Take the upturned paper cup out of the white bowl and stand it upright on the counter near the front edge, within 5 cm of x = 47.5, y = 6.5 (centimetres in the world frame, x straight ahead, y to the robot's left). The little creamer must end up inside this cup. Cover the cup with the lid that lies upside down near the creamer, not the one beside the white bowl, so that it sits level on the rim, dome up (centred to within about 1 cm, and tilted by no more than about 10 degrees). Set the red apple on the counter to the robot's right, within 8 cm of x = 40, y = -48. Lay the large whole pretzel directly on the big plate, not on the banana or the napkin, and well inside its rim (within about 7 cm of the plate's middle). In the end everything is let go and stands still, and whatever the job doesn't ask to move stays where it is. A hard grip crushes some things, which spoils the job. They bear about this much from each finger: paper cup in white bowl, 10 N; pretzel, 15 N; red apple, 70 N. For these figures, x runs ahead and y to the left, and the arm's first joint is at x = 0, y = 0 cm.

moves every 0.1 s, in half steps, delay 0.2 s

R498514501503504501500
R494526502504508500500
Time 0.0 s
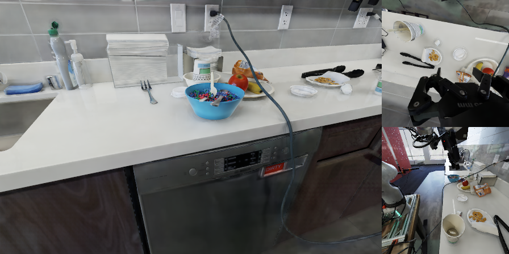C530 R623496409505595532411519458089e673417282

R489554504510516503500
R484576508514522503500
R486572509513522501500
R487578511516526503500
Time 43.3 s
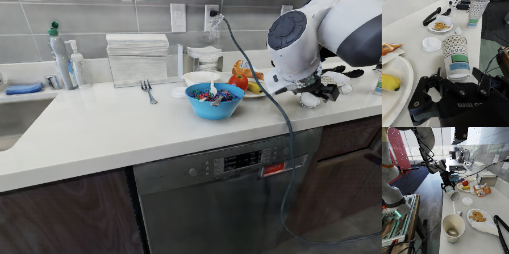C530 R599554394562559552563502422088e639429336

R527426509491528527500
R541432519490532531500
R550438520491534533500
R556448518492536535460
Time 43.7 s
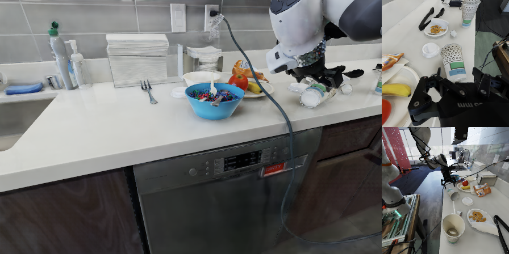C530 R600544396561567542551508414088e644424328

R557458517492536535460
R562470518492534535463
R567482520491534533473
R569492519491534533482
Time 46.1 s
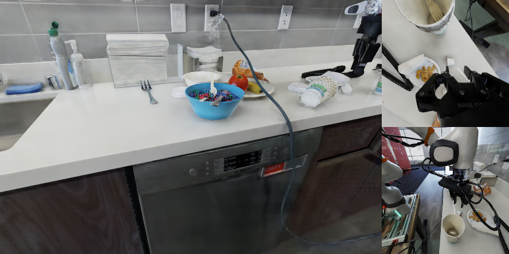C530 R651541420505600502459504409048e662417317

R504510518495500510500
R499510515495498510500
R496508512496498508500
R493506511496496508500
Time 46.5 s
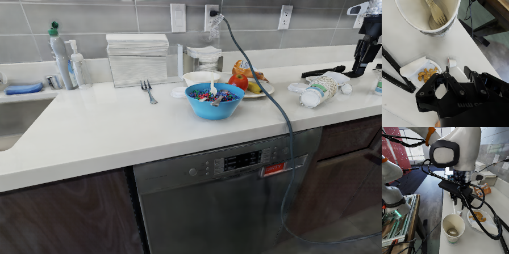C530 R653542422503600501457502410048e662417318

R493506509496496508500
R493506509496496508500
R493506509496496506500
R495506508
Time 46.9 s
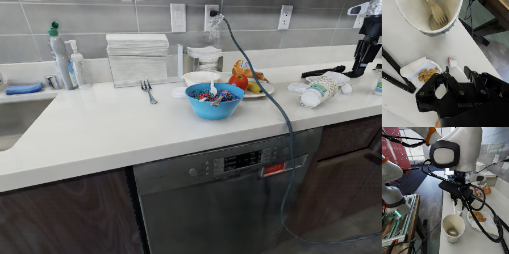C530 R652542422502600501457502410048e663418319

R493504505
R494502500
R494500496
R498496494
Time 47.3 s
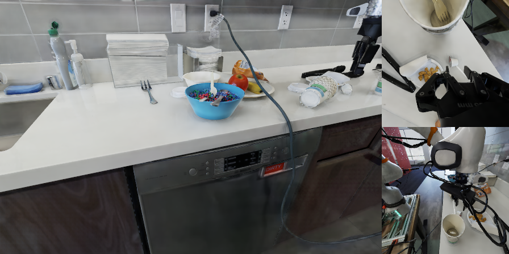C530 R652543424500600500458500409048e663418321

R500496494
R502496493
R502496495
R502498495
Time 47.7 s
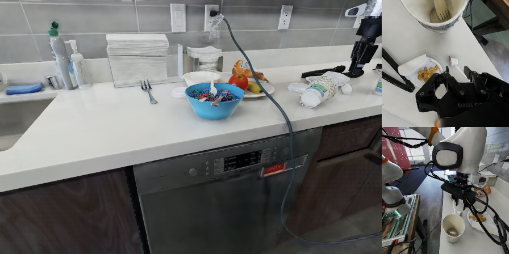C530 R651543423500600499459499409048e663418321

R503496497
R501496497
R501496497
R501496497
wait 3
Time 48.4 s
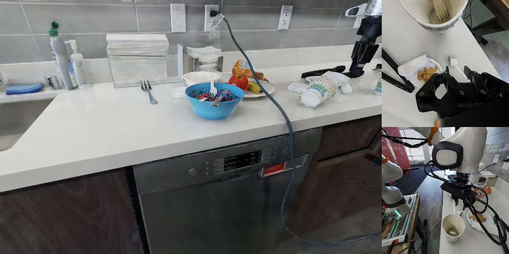C530 R652543423500600499458499409048e663418321

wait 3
R501512497
R501520497
R501540497502498499500
R501554502
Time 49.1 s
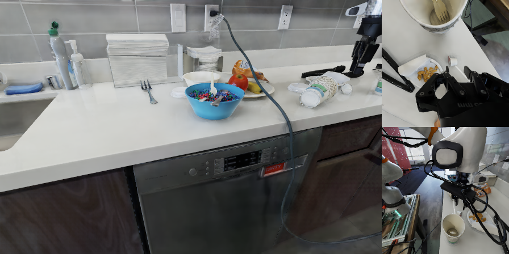C530 R652543423500600499458499409048e663418321

R501552508
R500554513
R501550515504496500500
R502548516504496499500
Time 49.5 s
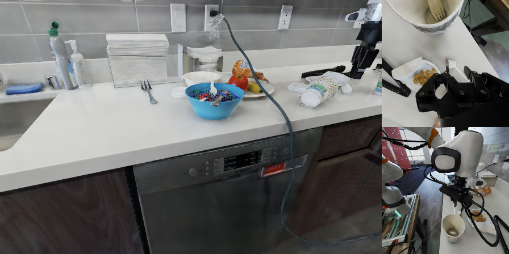C530 R652548421499600498459498409048e664419323

R504544516506496498500
R504534518506496498500
R504530516506496498500
R506530515506496498500
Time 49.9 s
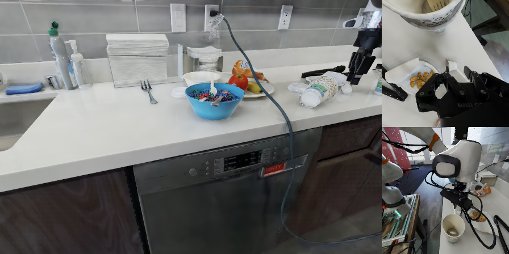C530 R651553421499600497459497409048e664420326

R506532515506496498500
R506530515506496498500
R506528515505498496500
R506526515505498496500
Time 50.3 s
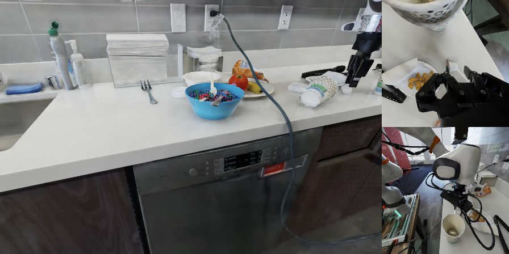C530 R651555421499600498460497409048e665420328

R506522515506498498500
R506520515506498498500
R506516515506500498500
R506516515506498498500
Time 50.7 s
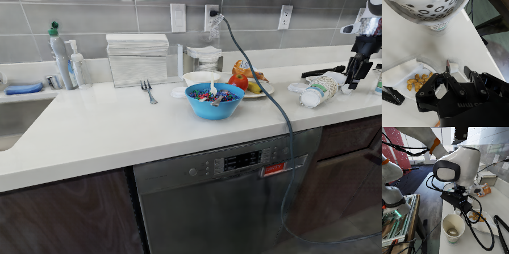C530 R651556421499600497460497408048e665421329

R506514515506498498500
R503514514506498498500
R503514509
R500510506
